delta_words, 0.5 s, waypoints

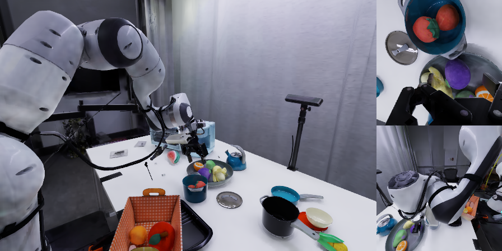R 34 432 842, 25 97 -5, -72 22 66, 86. Camera 552, -1 27 96, 100 3 0

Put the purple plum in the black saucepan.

R right 11 down 13 away 35 ccw 5 tipright 3 close 1
